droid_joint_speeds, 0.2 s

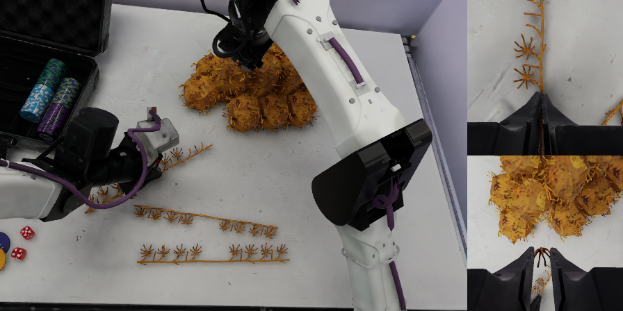R joints 27 135 146 -78 26 60, 481 -109 192, 52 -22 -83, -57 -81 -14, 18. L joints -31 106 44 24 23 16, 338 40 24, 42 -71 -56, -85 -52 1, 3. Camera 3 1 717, 47 -14 -87, -5 -99 13

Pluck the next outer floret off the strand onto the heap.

[-0.20, -0.32, -1.02, 1.62, -0.16, -1.36, 0.96, 0.00, 0.01, -0.03, 0.04, -0.01, 0.01, 1.00]
